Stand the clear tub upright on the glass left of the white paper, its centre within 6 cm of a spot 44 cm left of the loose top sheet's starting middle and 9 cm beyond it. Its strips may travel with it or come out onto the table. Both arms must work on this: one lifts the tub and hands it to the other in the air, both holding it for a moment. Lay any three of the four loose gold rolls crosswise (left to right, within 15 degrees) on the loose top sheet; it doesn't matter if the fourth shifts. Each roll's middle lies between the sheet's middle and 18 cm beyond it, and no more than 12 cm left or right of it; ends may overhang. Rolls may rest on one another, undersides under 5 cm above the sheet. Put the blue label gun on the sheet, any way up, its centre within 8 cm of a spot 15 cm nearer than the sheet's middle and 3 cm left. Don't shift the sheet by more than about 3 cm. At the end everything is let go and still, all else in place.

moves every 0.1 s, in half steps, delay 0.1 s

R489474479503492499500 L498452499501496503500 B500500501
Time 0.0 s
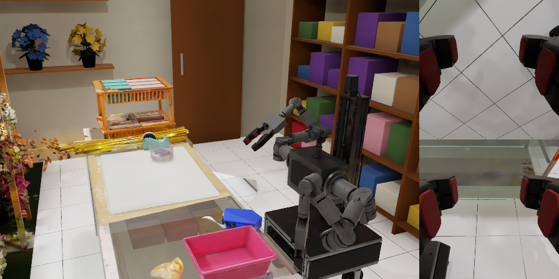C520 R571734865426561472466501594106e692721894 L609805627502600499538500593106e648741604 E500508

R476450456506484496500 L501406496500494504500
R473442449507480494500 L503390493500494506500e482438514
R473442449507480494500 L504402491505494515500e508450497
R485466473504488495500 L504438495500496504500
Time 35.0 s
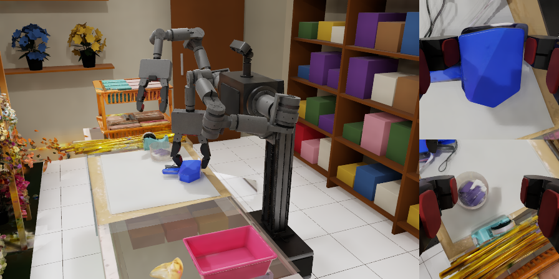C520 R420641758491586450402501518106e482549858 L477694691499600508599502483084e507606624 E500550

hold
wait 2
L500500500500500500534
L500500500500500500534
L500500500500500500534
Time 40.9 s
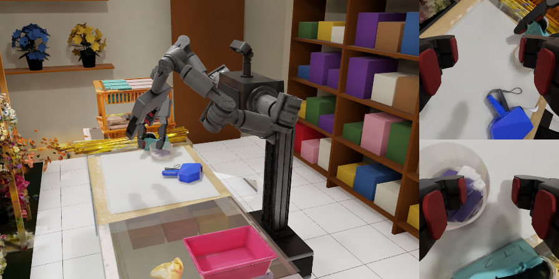C520 R419691744491586450402501518071e461560849 L418642678463575555561475575106e515594605 E500550

R500498500500500500492
R500500500500500500492
R500500500500500500492
R500500500500500500492
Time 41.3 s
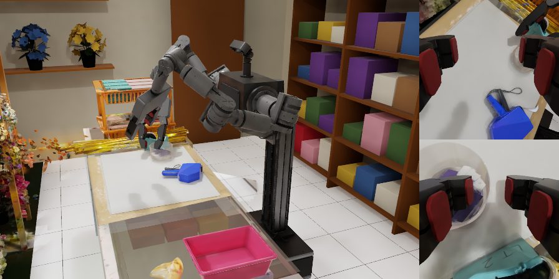C520 R419691744491586450402501519039e461560849 L418642678463575555561475575106e515594605 E500550

R500498500500500500494
R500498500500500500492
R500500500500500500496
R500500500500500500492
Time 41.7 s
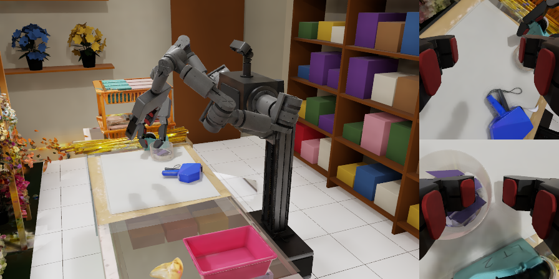C520 R419691744491586450402501518008e461560849 L418642678463575555561475575106e515594605 E500550

R500500500500500500496
hold
hold
R500498500500500500506
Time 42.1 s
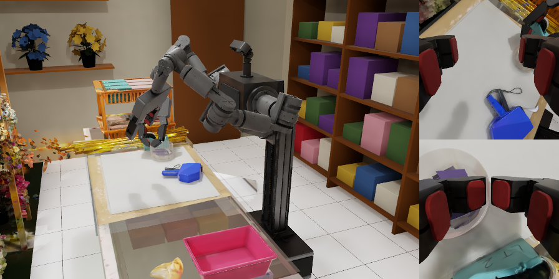C520 R419691744491586450402501518002e461560849 L418642678463575555561475575106e515594605 E500550

hold
hold
hold
R500494500
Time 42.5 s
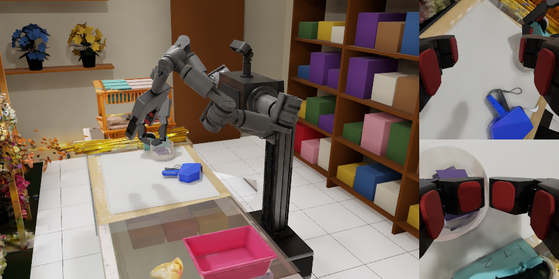C520 R419691744491586450402501518002e461560849 L418642678463575555561475575106e515594605 E500550

R499490497
R499482491500504500500
R499476485500506500500
R495458462500508500500
R494442440502508501500
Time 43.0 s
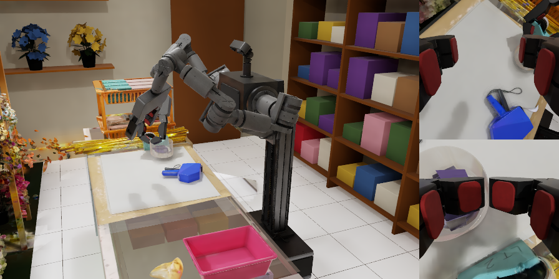C520 R419686742490586450402501521002e464557846 L418642679463575555561475575106e515594605 E500550

R495440432502508501500
R494442428500508500500e515478440
R494446428500506500500e514484439
R496448428500506500500
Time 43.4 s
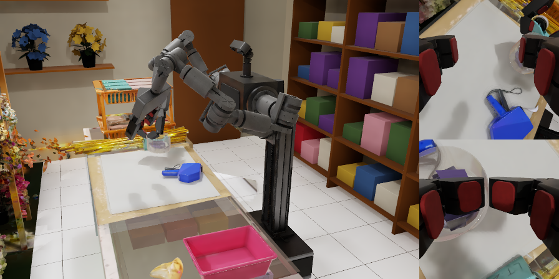C520 R417673727486586451404500527002e468551833 L418642679463575555561475575106e515594605 E500550

R493448425500508500500
R493450425502508501500
R497450427500508500500
R496450424500506500500
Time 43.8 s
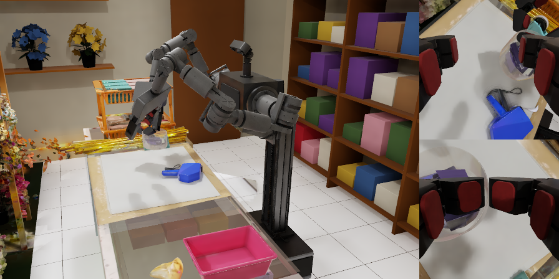C520 R415661709483586452406500534002e472548817 L418642679463575555561475575106e515594605 E500550

R499474457
R503496491
hold
hold
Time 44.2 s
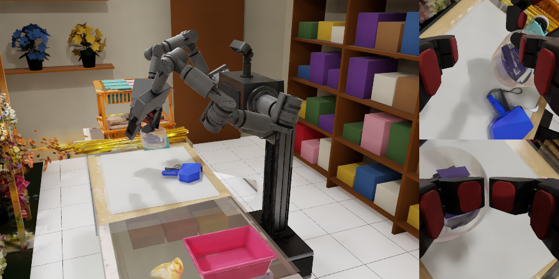C520 R415657702483586452406500534002e474548810 L418642678463575555561475575106e516595604 E500550

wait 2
L500502500e503506492
L503510503501500503500e505520481
L505518508502500505500e509536463
L509522512504498506500e512542460
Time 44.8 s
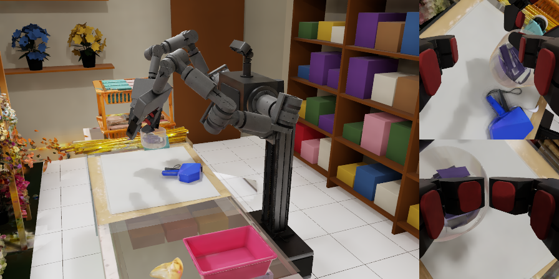C520 R415657703483586452406500534002e474548810 L419643680463574555562476575106e516597602 E500550

L512520509504498506500e513538464
L511512506e508526477
L503506503e502508494
hold
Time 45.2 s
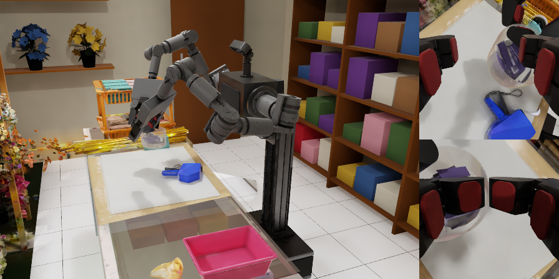C520 R415657703483586452406500534002e474548810 L421646681460572557562476575106e518603596 E500550

hold
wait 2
L501508504500500500495
L502516511500500500495
L502518511500500500492
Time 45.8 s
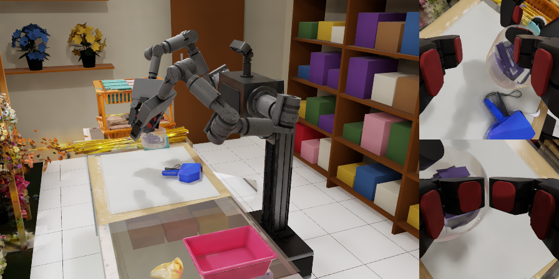C520 R415657703483586452406500534002e474548810 L421646682460572557562476574098e518604596 E500550

L503514510500500500495
L503512510500500500492
L501512509500500500495
L502512507500500500492
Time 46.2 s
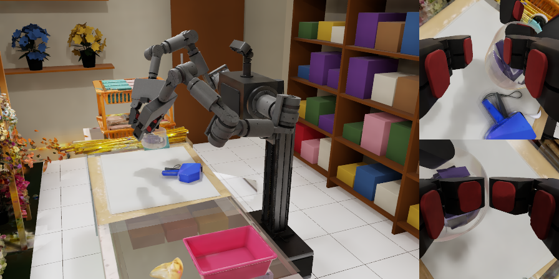C520 R415658703483587453406500534002e474548810 L422649684460572557562476575072e518606595 E500550

L502510507500500500492
L500510506500500500492
L501508504500500500492
L504508508501500498495
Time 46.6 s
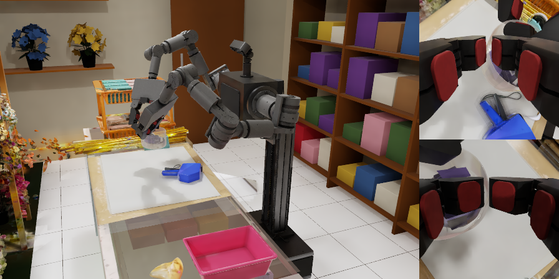C520 R415657703483586453406500534002e474548810 L422652686460571557562476574037e518608595 E500550

L501506504500500500492
L502504507502502501495
L501506503500500500492
L502504505500500500496
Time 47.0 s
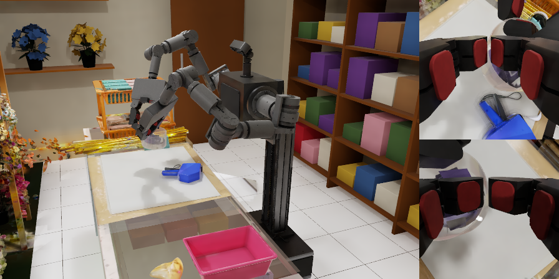C520 R415657702483586452406501534002e474548810 L422653687460571557562475574004e518609595 E500550

L501504503
L499504502
L501504503500500500506
L501504503
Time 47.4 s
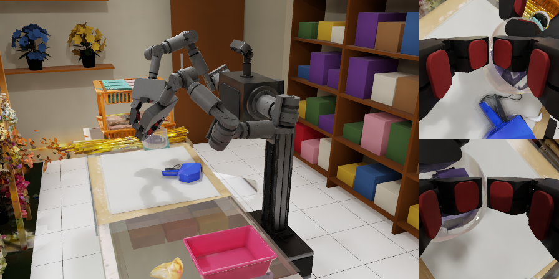C520 R415657703483586452406501534002e474548810 L422654687459571557562475575002e518610595 E500550

L501504503
L501504504
L501504503
L501504503
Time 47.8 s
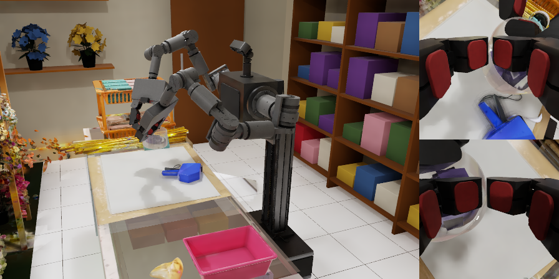C520 R416658703483587453406500534002e474548810 L422655688459571557562475575002e518610595 E500550

L501504503
L501504503
L501504503
hold
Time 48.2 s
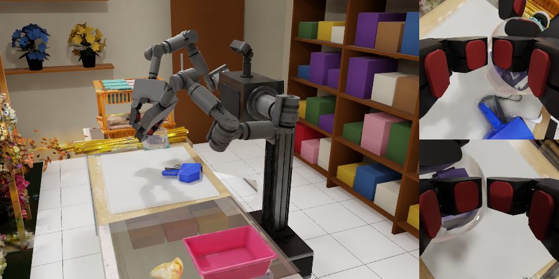C520 R416658703483587453406500534002e474548810 L422655688459571557562475575002e518611595 E500550

hold
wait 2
R499498502500500500540
R497494503500500500540
R495484509500500500540
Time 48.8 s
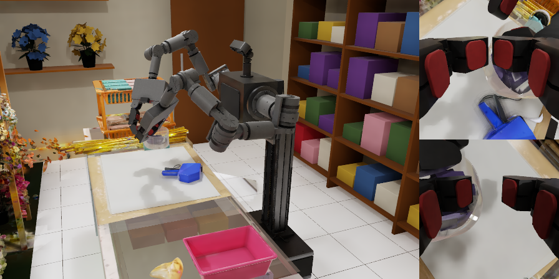C520 R416657703483587453406501534041e474548810 L422656688459571557562476575002e518611595 E500550

R495476515500500500540
R499460521500500500540
R508448524500500500528
R511438528500500500511
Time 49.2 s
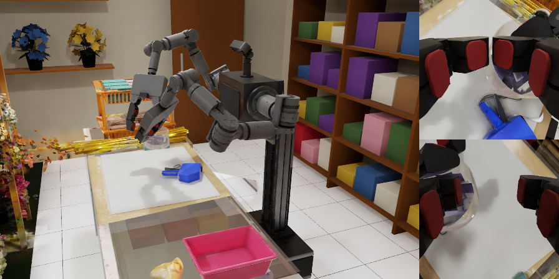C520 R414651706483586453406500534102e476547813 L422656688460572557562476575002e518611595 E500550

R511434529
R511434528
R511436528
R506464517
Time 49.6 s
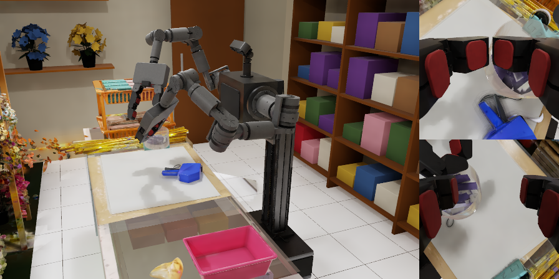C520 R417637712483586452406500534106e480544817 L422656688460572557562476575002e518611595 E500550

R504490506
hold
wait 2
L497504486497500501500e503496497
L487512447493498502500e513488481
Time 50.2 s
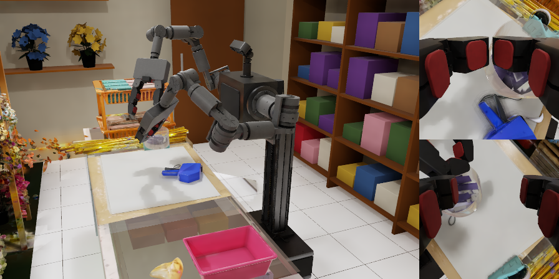C520 R417633713483586452406500535106e481543818 L422656688460572557562476575002e519610594 E500550

L478522396488496504500e529478462
L473532346483492507500e548472443
L477538305480490508500e562468433
L487540270481488506500e577468428
